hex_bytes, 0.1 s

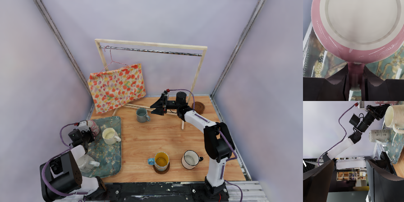R -9 595 453, -100 4 9, 4 100 3, 55. L -465 815 385, -22 57 79, 96 0 27, 16. Camera 873, -2 75 66, 100 3 0

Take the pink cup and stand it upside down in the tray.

8008008008008008005FB8008008007F67F77F59AB
